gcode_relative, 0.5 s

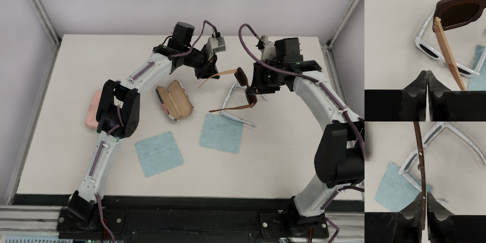R 399 -190 142, 51 39 -77, 29 -92 -27, 4. L 485 -84 109, 6 -89 -45, -99 -11 9, 0. Camera -176 17 938, 49 2 -87, 3 -100 -1

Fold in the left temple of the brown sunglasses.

T1 G91 G1 X-0.3 Y0.2 Z-0.2 A0.0 B0.0 C0.0 S0.0
T2 G91 G1 X-49.8 Y-28.7 Z3.0 A-0.3 B-1.0 C0.2 S0.0
